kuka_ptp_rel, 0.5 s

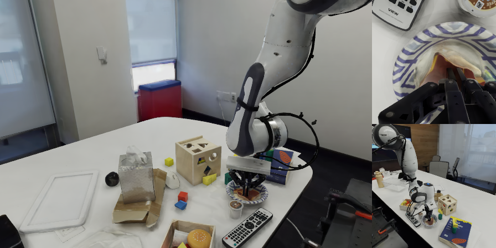R joints -16 50 -3 -122 13 172 39, 480 -184 31, 0 0 -100, 94 34 0, 7. Camera 154 534 599, 60 -71 -36, -77 -64 -2

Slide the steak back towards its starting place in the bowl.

PTP_REL {A1 1.96, A2 -1.76, A3 -0.08, A4 -2.16, A5 0.51, A6 0.34, A7 1.31}
GRIP(7.7)
